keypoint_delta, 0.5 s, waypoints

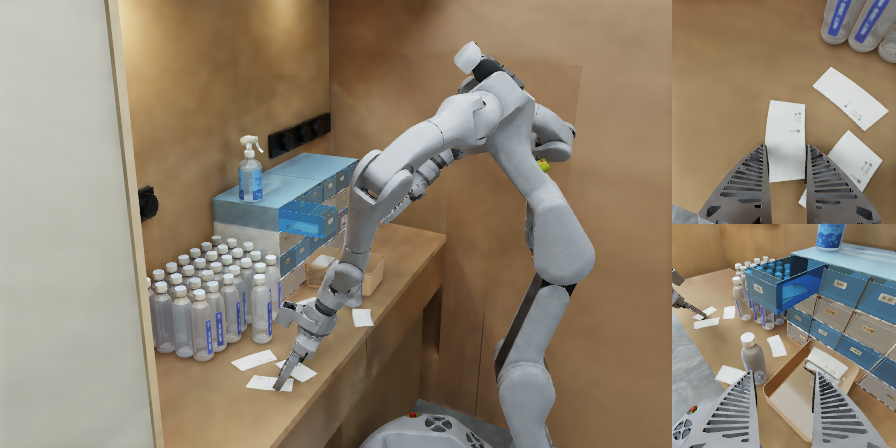R 148 729 2078, -71 65 -27, -35 0 94, 77. L -142 973 1503, -47 88 7, 15 0 99, 51. Camera 991, 0 34 94, 100 0 0

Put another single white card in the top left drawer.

R500500500499500504502500496 L505482500500501496501501505
